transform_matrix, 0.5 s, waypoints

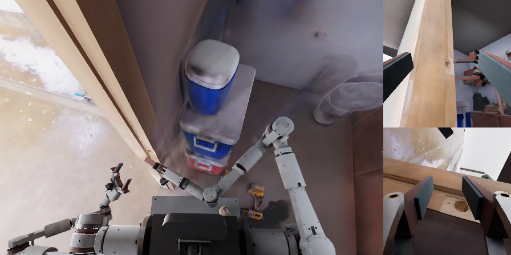R 300 200 880, 52 83 -20, -4 26 96, 39. L 263 315 849, 38 -53 76, -82 -57 0, 78. Camera 41 -2 1716, 46 3 -89, 2 -100 -2
right matrix: -0.852 -0.043 0.522 0.300 0.494 0.264 0.828 0.200 -0.174 0.964 -0.203 0.880; gripper: 0.039
left matrix: -0.432 -0.819 0.379 0.263 0.620 -0.574 -0.534 0.315 0.655 0.004 0.756 0.849; gripper: 0.078

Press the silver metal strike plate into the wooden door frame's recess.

right matrix: -0.858 -0.045 0.512 0.295 0.484 0.266 0.834 0.202 -0.173 0.963 -0.206 0.878; gripper: 0.040
left matrix: -0.484 -0.762 0.431 0.277 0.315 -0.611 -0.727 0.274 0.817 -0.216 0.535 0.780
